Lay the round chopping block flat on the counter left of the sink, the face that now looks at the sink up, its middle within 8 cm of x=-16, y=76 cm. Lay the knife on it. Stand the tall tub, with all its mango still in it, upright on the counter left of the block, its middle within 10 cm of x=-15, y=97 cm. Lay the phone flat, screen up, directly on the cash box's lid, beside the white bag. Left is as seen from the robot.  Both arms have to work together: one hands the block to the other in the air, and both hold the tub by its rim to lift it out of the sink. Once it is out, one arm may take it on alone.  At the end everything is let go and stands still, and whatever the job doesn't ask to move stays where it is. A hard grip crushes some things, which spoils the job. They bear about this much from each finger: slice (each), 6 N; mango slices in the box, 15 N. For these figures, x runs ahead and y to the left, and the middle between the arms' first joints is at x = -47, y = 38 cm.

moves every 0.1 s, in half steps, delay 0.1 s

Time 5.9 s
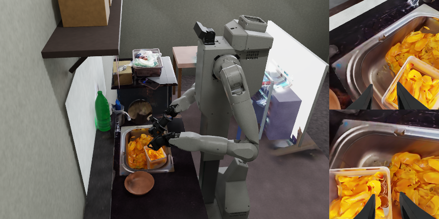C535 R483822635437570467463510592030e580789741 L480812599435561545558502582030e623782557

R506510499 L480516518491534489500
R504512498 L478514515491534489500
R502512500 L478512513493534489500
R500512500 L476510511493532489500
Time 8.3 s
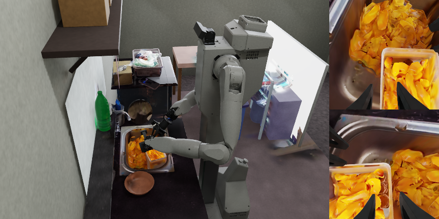C535 R483828634437570467463511592030e585790737 L474830613483576563592490537030e585777544

hold
R498520500500498500500 L500520500
R494540501500494500500 L498540500
R490556503 L498558500
R489558505502496502500 L500562502
R492556503 L500558502
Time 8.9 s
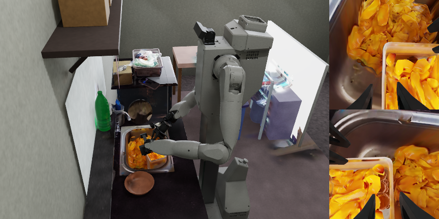C535 R483836634439571464460512591030e584790737 L474839613483576563592490537030e585778546

R498554500 L502554502
R498540498 L502542502
R498528496 L502530502
R498510496500500500470 L502514502500498500470
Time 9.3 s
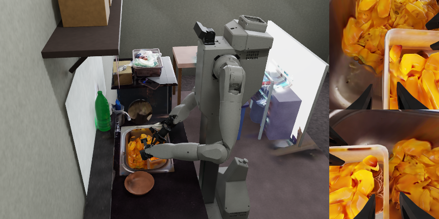C535 R482846635438570464460511591030e583790737 L474848613483576563592490537030e585780549

R502508498500500500470 L500504502500498500470
R500504504502500500485 L500502500500500500485
R506506499500496498494
R506506499500496498494
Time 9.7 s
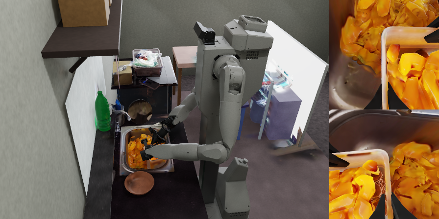C535 R481846634437569465461511592007e582790736 L475850614483576563592490537004e585781550

R508508499500496498494
R506506499
R506506499
R506490499 L500486498
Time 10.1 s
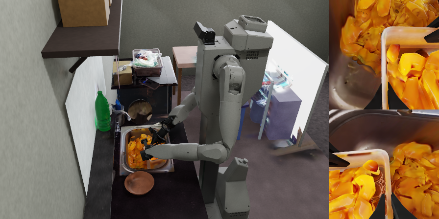C535 R481846634437569465461511591007e582790736 L475850614483576563592490537004e585781550

R506474499 L500472498
R506448501 L500450498
R502426498 L498428500
R497402494495502505500 L493406495504496500496
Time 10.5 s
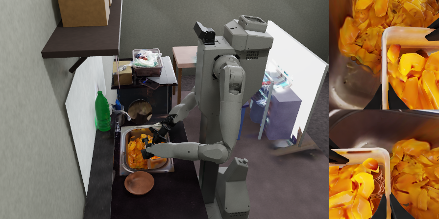C535 R483843635440573466459509591004e583790738 L476847615484577561592491537005e586780549

R495390491493500507500 L491392491504496502496
R495386493493498509497 L493386493503494504496
R495384495493496509497 L493382495503492508496
R496382498495494509497e479490526 L494380497505490511496
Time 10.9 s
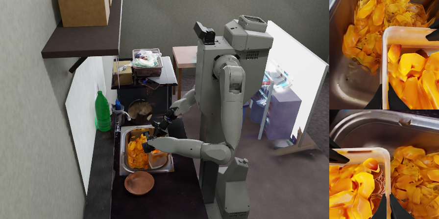C535 R485831635441572464457509590004e584789740 L479834615483578560592490538005e588778544

R496380498495494511497e472488529 L494378499505490511496
R492378501494494513497 L494376499503490512496
R492378501494494513497 L494376499503490512496
R496378500494494513497 L494374497504490515496
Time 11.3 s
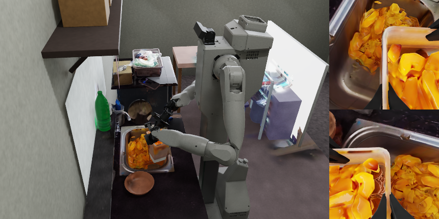C535 R487811636442570460450508586004e580787746 L482815616477577559589492545005e594776540

R496378502494494513497e463486524 L496374500504488515496
R494414499493498509497e468490518 L492412499503492510496
R488448501493500507497 L486448498503498508496
R488472499495504505497 L483468494503500508496
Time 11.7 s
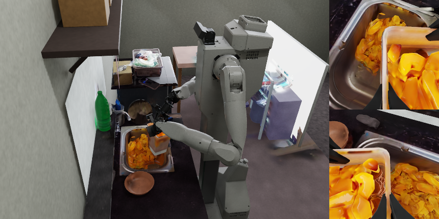C535 R487797637441568456445506583004e575785750 L484800616471576558587495550005e597775539

R490474497495504505497 L482470496503500506496
R490472497495504505497 L480468496503498508496
R490472497495504505497 L480466496501498508496
R490472497493504505497 L480466496501498508496
R490470497493504505497 L481466494501498508496
R490470497495504505526 L480466496503498508496
R490470497495504505526 L480466496503498508496
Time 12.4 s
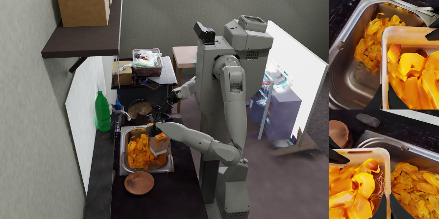C535 R488797637441568456445506583007e575785750 L484801616471577558586495550005e597775539

R490472499495504505519 L482464498503500508496
R490490501 L493456511507506505496
R496500503 L503460527510508503496
L507472529510508501496
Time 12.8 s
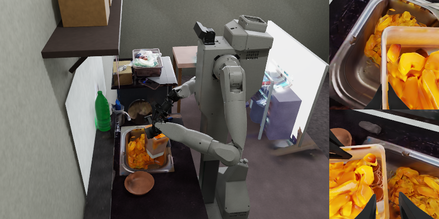C535 R487793636440565454445508583028e575785750 L480800611467577554585499553004e596774538

L506490515
R498498502 L498502498
R500496500 L491504489
R500484500 L493502491
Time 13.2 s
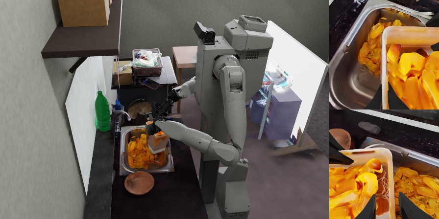C535 R487793636439565455446507584028e574785750 L482797615469575558587497550004e596774538

R500472500e479496506
R500456498e473496503 L502496502
R498440498 L502496502
R498458520500508504538 L505496491502496500496
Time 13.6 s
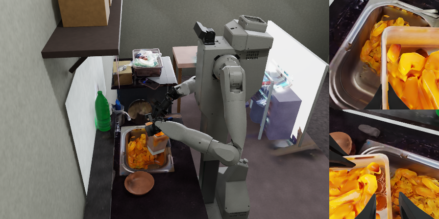C535 R486787636439565456446507584028e572785749 L481798614469576557586497551004e596774538

R496472536495518505538 L509496477500494500496
R500514546498522504523e539494527 L519500462500490500496
R504544551498524504505e549490532 L526506451498488498496
R499556558499524506500 L535512442500484496496
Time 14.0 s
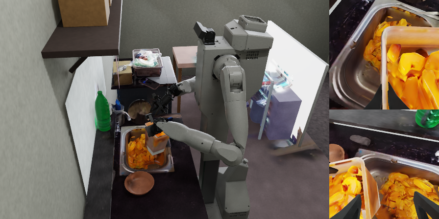C535 R484782643430561462457508590064e576785750 L482795609464575556584498555004e600773537

R501564559500524504500 L539512440500484496496
R501560559500524504500e578500501 L541512441500484496496e567476480
R499556558500524504500e588506486 L541510443500486496496e565472478
R505560555496524502500 L541508441500486496496
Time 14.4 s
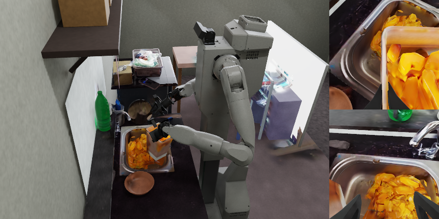C535 R481791656421556475474506596064e587783755 L487795596458575552576497565004e612770534

R514564548496520502500 L540508438500486496496
R510556554497518506500e580496488 L538510438500484498496
R502550563497520508500e585496480 L539510440500486496496
R508552563493520507500e583494480 L539512442500486496496e561474493
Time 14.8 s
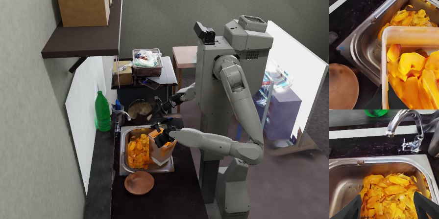C535 R480800667415550486488508599064e600783754 L493794582453575547568496573004e623766533

R522560551492516503500 L539510444502486496496
R517554556493516505500 L539508444502486498496
R510544564495514509500 L537510440500486498496
R508540565495512511500e552482502 L533512440500486498496e551474498
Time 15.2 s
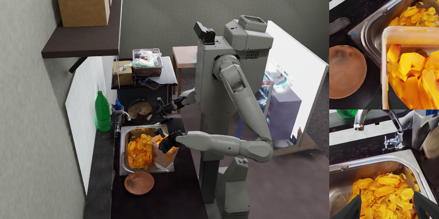C535 R482809678411545494500514599064e613781752 L499794569449575542559495580004e634763533

R512542566495512511500e555482497 L535512440502486496496e547470496
R523548563491512509500 L535510440502486496496
R524544553491506509500 L534512436500486496496
R518538565493508511500 L532514433500484496496
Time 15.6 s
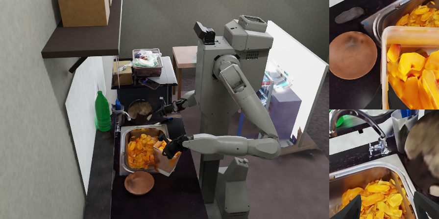C535 R482814689407536499506519598064e620778753 L503794558446575538551494586004e641759534

R514536570493508511500 L532514433500486496496e538478503
R516538566491508511500 L532512435500486496496e534476500
R518540565493508511500 L530512435500486498496
R518540565493508511500 L528512433500486498496
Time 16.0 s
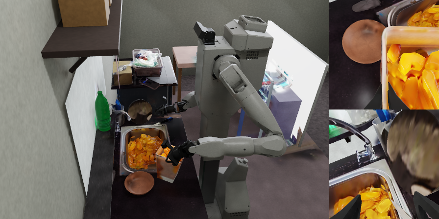C535 R484820704403525503510528595064e626774756 L509795543442575531539493592004e649757537

R516538564493508511500 L528512431500484498496
R516536566493508511500 L530510431500484496496
R516538566493508511500 L530510431502486496496
R516538566492510513500 L528510431502486498496
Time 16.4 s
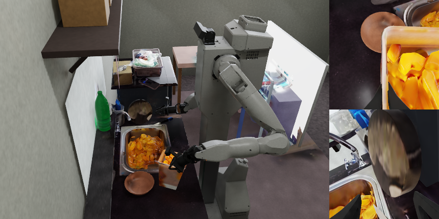C535 R487827717402516507513535593064e628772757 L514795530439576524528493596004e653757540

R514538566490510513500 L528510431500486498496
R509524539495506505500 L526510431500486498496
R507512511 L526508431500486498496
R502500496 L527506429500486498496
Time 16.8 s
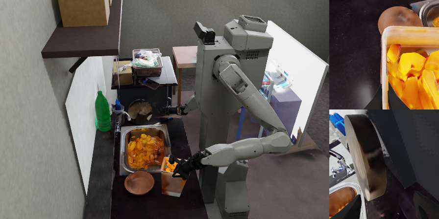C535 R488832728401509513515540590064e629772756 L518796517437576518518492598004e655756542

R500500496e513504479 L527504429502486498496
R502500496e515506476 L527504429502486496496
R504504497 L527506429500484496496
R505504495 L527504429500486498496e497506506
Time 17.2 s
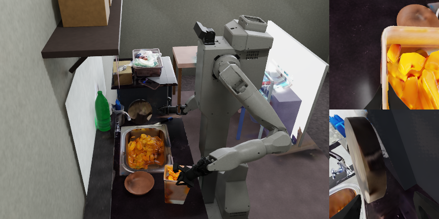C535 R488832728401509513515540590064e630772754 L523797503436576511507491599004e656757543

L525502426500486498496e496508503
L523500424500484498496
Re510504481 L521498424500484500496
Re511506477 L521502426498486500496
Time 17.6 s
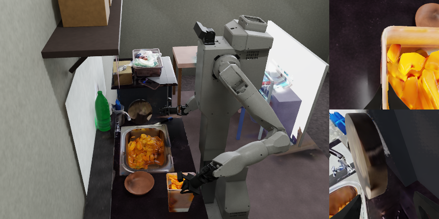C535 R489832728401510512515540591064e631772753 L528799490436577505495489599004e655759545

L521508428500486498496
R503504492 L512530451500492498496
L505540472
L499530490
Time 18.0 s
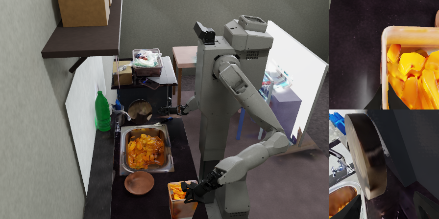C535 R489832728401510512515540590064e632773752 L532803479437577499486490599004e654760545

L498526498
L497520496
Re508504485 L495518489
Re508504483 L497510488
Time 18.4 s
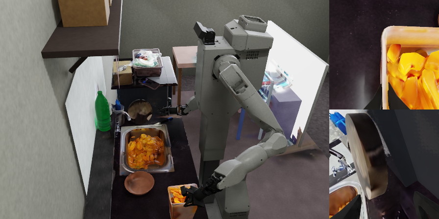C535 R489832727401510512515540591064e632773751 L532810480437577501487488598004e653762546

L499508488
L501508490
L499508492
L499512492
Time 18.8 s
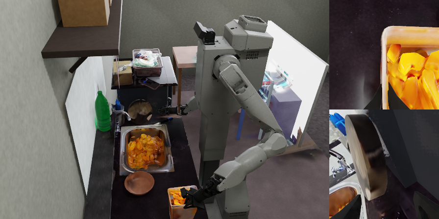C535 R489832728401509512515540590064e633774749 L532812480436577500487489598004e652762546

L501516492
L505518493
L507516493
L509516495
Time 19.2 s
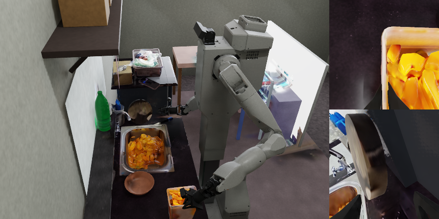C535 R489832728401510512515540590064e633774749 L530813479435576500487489599004e651763546

L511516495
L511516493
L511516493
L511516493
L511514495
L511514495
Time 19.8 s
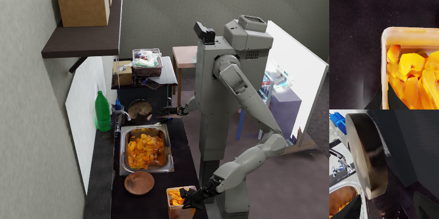C535 R489832727401510512515540590064e633774749 L530813479435576501488489599004e651763545

L513512495
L510512497
L510510497
L510510497
R484502498502490500500 L508510497500498498526
R466504496504482500500 L508508499500498498526
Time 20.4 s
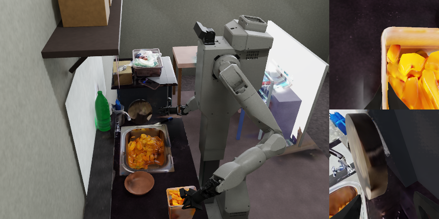C535 R489832727401510511514540591064e632774750 L530813479434576501489489599007e651762545

R450504498506478499500 L508508497498498496520
R436500500506476501500 L506512501
R436496492504482502500 L506494499
R441498491502492500500 L504474500
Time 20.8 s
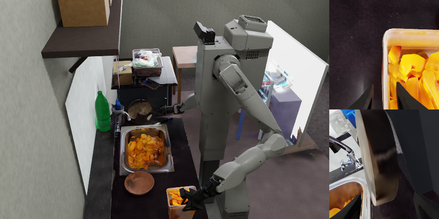C535 R480833726401510496500537593064e625775755 L530812479435576501488489599029e651762545

R446500483 L502450500
R450500480 L500434498
R459500487 L496430516496504503540
R467498492 L496434532493508507540
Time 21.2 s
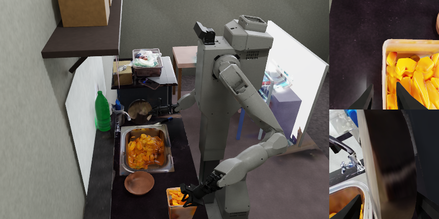C535 R470833723401510493497537593064e617778755 L530801478435576499488491599036e653760544

R481500494 L499462528495506505529
R493500493500500500460 L501486542493508507510
R499500492500500500460 L497488556486512512500
R503500490500500500460 L495488576484516516500
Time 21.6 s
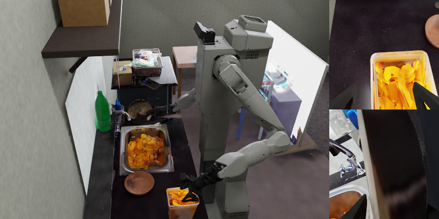C535 R467832722401509493496537593044e614779754 L528792485430571499495497600071e656759546

R503502494500502498463 L495494578484516516500
R505496493500502498466 L495498574484516514500e516528568
R505484491500502498466 L495496572484516514500e509534572
R510472485500502498466 L489490573486514518500
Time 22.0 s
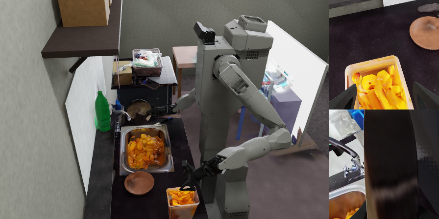C535 R466831720401509493497537593035e615779754 L527790500423563500508510599071e662761556

R513458475 L487488575485516520500
R515442461498496504490 L491490571482516518500
R512430449493494507490 L496496570482514514500e506524569
R512422437487492508490 L493498574484514514500e499530578
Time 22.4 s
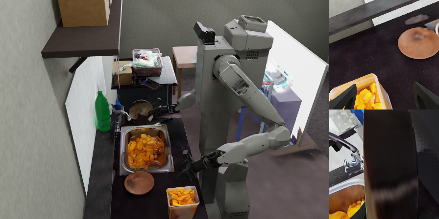C535 R472830716402517495501537593035e619778754 L524787514415552503518524595071e664765567

R510420437483492508490 L489496575486514518500
R511424439479492510490 L487496575483516520500
R512428437477492509490 L492496569482516518500e501514563
R514430431477492507490 L496502570484514514500e497518572
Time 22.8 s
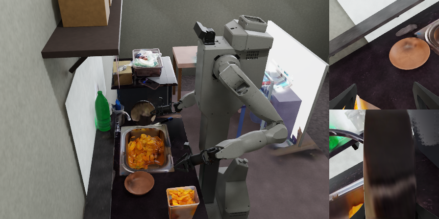C535 R476823705402519488499547588035e623776754 L521786529409541507525539589071e665768579

R517430429477492507490 L491504573486512516500
R514428431473490507490e506498499 L487502577484514518500
R512430433471488507490e504498502 L490502569482516518500
R510434433469486506490 L494508570482516516500e492512564
